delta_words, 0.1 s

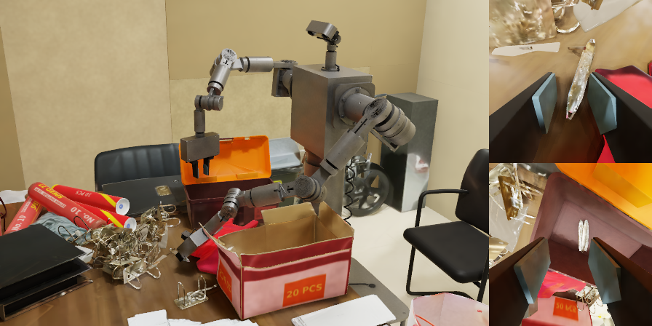R -170 730 1891, -1 100 -1, 77 1 64, 40. L -210 910 1581, -57 74 34, 51 0 86, 33. Camera 934, 0 34 94, 100 0 0

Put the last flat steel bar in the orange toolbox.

R right 0 close 1 L away 2 open 1
